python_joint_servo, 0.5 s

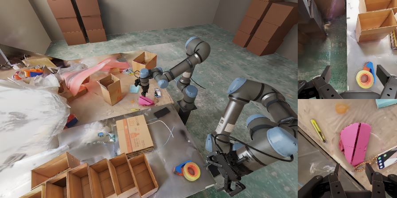R joints -88 -88 -119 -67 81 43, 419 -461 158, -7 -16 -98, -64 -75 17, 53. L joints -45 -55 -111 -84 71 41, 376 374 428, 47 1 -88, 0 -100 -2, 88. Camera 661 402 1044, -21 -65 -73, -95 30 0
right.servo_j([-1.528, -1.534, -2.079, -1.177, 1.408, 0.744])
right.gripper.move(0.053)
left.servo_j([-0.783, -0.953, -1.930, -1.463, 1.244, 0.717])
left.gripper.move(0.088)

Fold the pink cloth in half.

right.servo_j([-1.632, -1.481, -2.063, -1.162, 1.569, 0.605])
